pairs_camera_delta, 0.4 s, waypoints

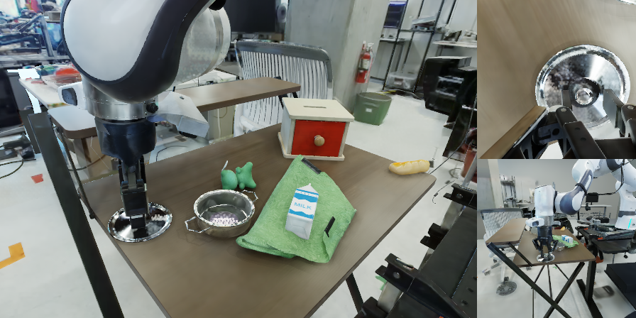R -160 86 457, -5 89 45, 33 44 -83, 38. Camera 312, 5 -89 -46

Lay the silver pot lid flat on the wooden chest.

position x=+3 y=-1 z=+1 rotation rx=+0.3 ry=+0.2 rz=-0.1
